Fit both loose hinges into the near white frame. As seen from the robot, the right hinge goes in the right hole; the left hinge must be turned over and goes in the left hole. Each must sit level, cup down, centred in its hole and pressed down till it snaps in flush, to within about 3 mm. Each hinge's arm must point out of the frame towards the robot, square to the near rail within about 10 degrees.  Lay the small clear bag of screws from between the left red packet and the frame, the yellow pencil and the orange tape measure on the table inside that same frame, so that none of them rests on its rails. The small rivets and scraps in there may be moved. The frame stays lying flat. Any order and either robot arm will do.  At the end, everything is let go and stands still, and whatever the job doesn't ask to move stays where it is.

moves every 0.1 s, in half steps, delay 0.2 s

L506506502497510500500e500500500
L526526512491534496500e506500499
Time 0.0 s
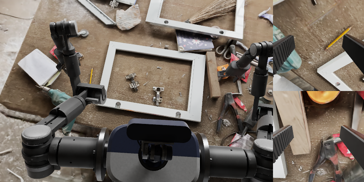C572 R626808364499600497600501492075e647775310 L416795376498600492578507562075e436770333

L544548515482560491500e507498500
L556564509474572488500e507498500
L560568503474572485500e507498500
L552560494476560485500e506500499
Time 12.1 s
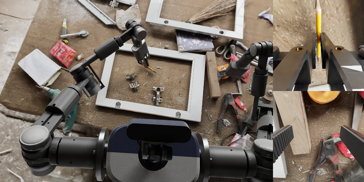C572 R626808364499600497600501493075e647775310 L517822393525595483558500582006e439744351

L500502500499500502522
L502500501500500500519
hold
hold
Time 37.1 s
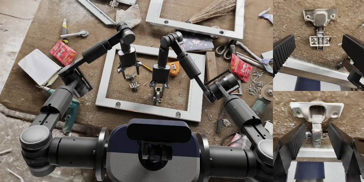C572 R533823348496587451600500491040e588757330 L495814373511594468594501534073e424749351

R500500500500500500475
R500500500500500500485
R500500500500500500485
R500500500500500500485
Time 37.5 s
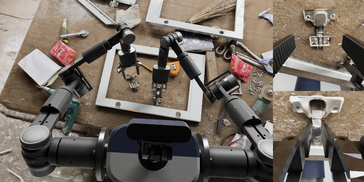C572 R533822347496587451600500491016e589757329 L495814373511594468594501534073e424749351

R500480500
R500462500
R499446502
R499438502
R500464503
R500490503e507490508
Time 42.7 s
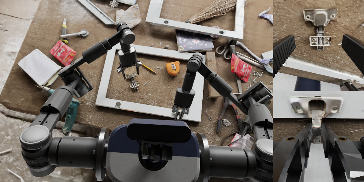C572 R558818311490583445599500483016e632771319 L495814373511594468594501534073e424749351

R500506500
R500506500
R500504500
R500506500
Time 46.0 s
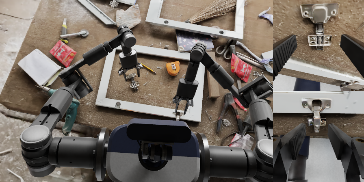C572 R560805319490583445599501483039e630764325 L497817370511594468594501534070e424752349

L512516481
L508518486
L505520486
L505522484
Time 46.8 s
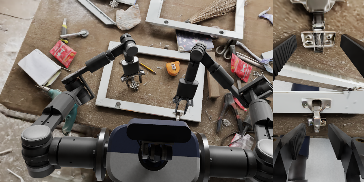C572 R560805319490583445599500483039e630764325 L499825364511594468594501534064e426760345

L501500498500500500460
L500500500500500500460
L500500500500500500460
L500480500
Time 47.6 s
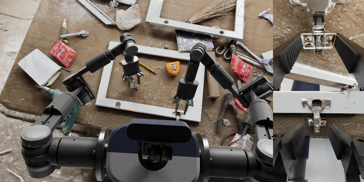C572 R560805319490583445599500483039e630764325 L499819363511594468594501535051e426759345

L504484505
hold
hold
hold
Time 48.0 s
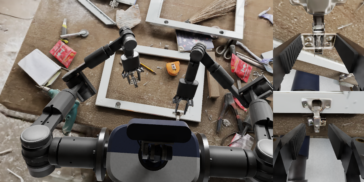C572 R560805319490583445599500483039e630764325 L499809364511594468594501534051e427755348

L500500503500494497490e493504500
L500498510496480495490e478510496
L496496522490462490490e462516494
L494492535486446485490e446522489
L487488550484436485490e434524485
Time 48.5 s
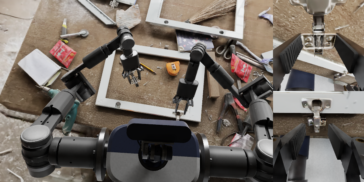C572 R560805319490583445599500483039e630764325 L500808365518593468589499545051e424756347

L476482562482430484490e427524480
L467472570480428483490e422524477
L458468576479430482490e424520475
L452468577480436483490e429518474
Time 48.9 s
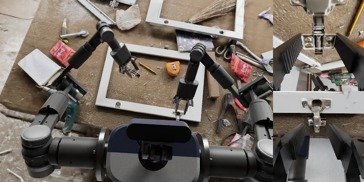C572 R560805319490583445599500483039e630764325 L498804376545585472556498583051e411761344

L450470567484446485490e439514474
L457474550487458488490e453510480
L472484531493476492490e472506487
L486496512498492499490e489502494
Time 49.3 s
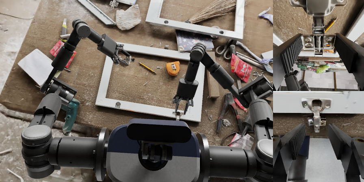C572 R560805319490583445599500483039e630764325 L490797391565575486514506599051e398764339

L496500502
hold
hold
hold
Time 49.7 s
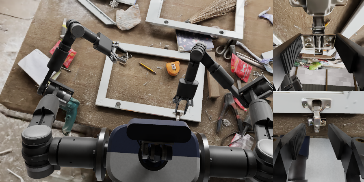C572 R560805319490583445599500483039e630764325 L487795394567573489507508599051e395765338

R485500506500506503500e498502499
R449500522500522507500e490508497
R405494544498540516500e479514494
R370486570493556522500e472520491
R351474599488568526500e463524490
R348462623483578530500e460526487
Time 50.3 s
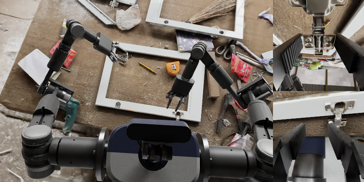C572 R545804326471581448592508461039e628766324 L487795394567573489507508599051e395765338

R360454647476582532500e459528484
R385452661470582533500e458526483
R414454665467578530500e459524484
R444462655467568528500e462522484
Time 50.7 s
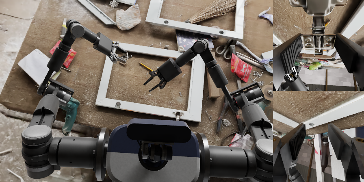C572 R513796355428563469549515414039e620771322 L487795394567573489507508599051e395765338

R469474634471558526500e468518486
R488484603477544520500e477514488
R496494559484524511500e485508494
R497498520494508505500e494502498
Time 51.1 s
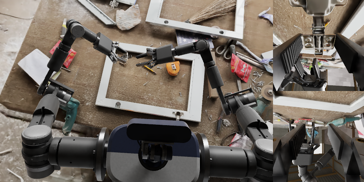C572 R502788387409542499500498400039e613775319 L487795394567573489507508599051e395765338

hold
hold
hold
hold
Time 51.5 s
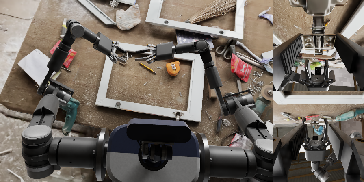C572 R501787392408539503493493400039e611776318 L487795394567573489507508599051e395765338

R484508501e492498501
R452522501e475494504
R443522500e471492506
R470510497e484494505
R493500500
hold
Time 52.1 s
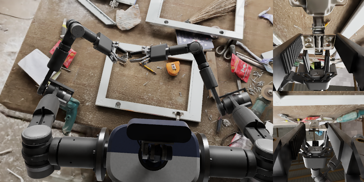C572 R494792392408539503493492401039e608775319 L487795394567573489507508599051e395765338

hold
hold
R500500500501500498461
R500500500501500498461
R500500500500500500474
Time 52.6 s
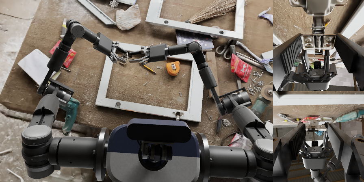C572 R493792392408539503493492401033e607775319 L487795394567573489507508599051e395765338

R500500497500500500485
R500500497500500500485
R500500500500500500485
hold
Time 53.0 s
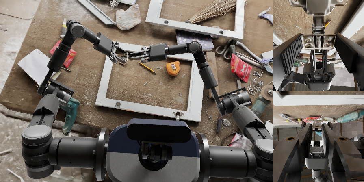C572 R494791393408539504492492401016e607775319 L487795393567573489508508599051e395765338

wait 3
L500500500500500500517
L500500500500500500517
L500500500500500500515
L500500500500500500505
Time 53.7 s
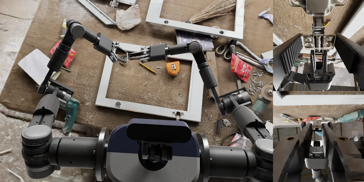C572 R494791393408539504493492401016e607775319 L487795393567573489508508599057e395765338

hold
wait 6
L493498502498500496500e498504496
L474492505497500488500e495514486
L450486510497498478500e489524474
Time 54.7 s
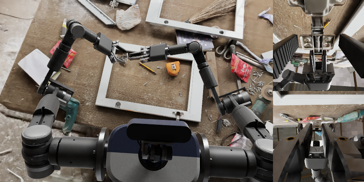C572 R493791393408539504493492401016e607775319 L487795394568573489508508599066e395765337

L434482511496498469500e487530468
L428482509497496468500e490530467
L438484506499494472500e492526471
L460490503499496482500e494516481
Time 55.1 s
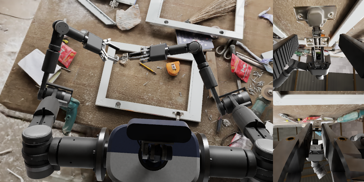C572 R493791393408539504493492401016e607775319 L476791395580559488510508599066e393769333

L483496502500498493500e498506493
hold
hold
hold
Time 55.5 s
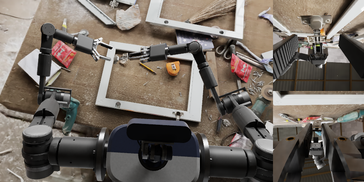C572 R493791393408539504493492401016e607775319 L469790396586550489508507599066e392772329

hold
R500500500541482498490 L500502500500500500476
R500500500582466497490 L500502500500500500476
R500500500588462496490 L500500500500500500484
R502502501589462494490
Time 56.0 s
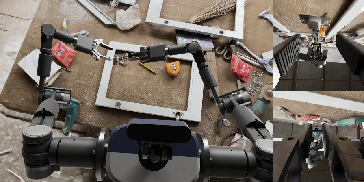C572 R493791393408539503503517401016e607775319 L469790396586550489508507599049e392773329

R502500501588464496490
R501500498588462496490
R500500500588462496490
R500500503590464497490
